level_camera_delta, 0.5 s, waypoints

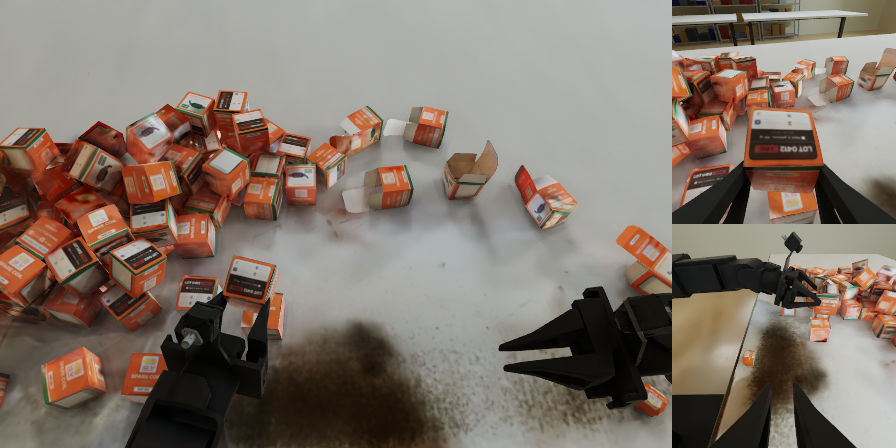R 192 412 110, -96 27 -4, -5 0 100, 16. L -88 462 182, 22 25 94, 97 1 -23, 47. Camera 579, 3 84 54, 100 -4 0

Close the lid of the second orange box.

R499500500500500500499 L501508499498499499494
